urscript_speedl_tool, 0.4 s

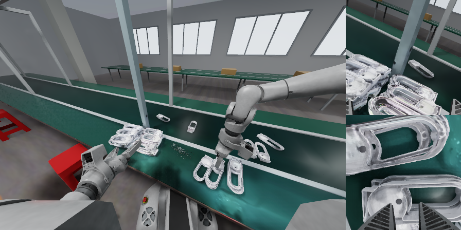R 255 528 307, 0 100 0, -65 0 -76, 32. L -229 404 332, 2 35 94, 95 -30 10, 119. Base. Camera 611, 0 55 84, 100 0 0

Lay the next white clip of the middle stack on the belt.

speedl(in_tool([0.006, 0.008, 0.054, -0.02, -0.01, 0.01]), a=5) # right
rq_move(216) # right
speedl(in_tool([0.000, 0.000, 0.000, 0.00, 0.00, 0.00]), a=5) # left
rq_move(3) # left
set_base([0.000, 0.000, 0.000])
